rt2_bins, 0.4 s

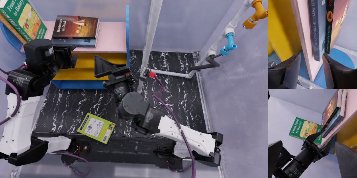R 251 61 511, 95 27 17, 23 -22 -95, 96. L 364 227 436, 88 9 -46, 47 -3 88, 41. Camera -28 -41 903, 44 0 -90, 4 -100 2

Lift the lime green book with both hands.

0 128 128 128 128 128 128 6 123 127 137 126 125 127 144
